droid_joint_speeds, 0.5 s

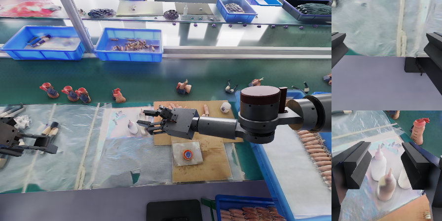R joints -7 97 -15 -58 34 19 64, 450 165 122, 40 78 -49, 90 -44 2, 35. L joints 35 48 -66 -113 -79 130 -70, 328 462 151, 3 -2 -100, 3 -100 3, 82. Camera 205 115 563, 53 -6 -85, -5 -100 4

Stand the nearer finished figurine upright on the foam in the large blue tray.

[-0.04, -0.02, 0.05, 0.02, 0.05, 0.00, -0.13, 0.57, 0.00, 0.00, 0.00, 0.00, 0.00, 0.00, 0.00, 0.01]
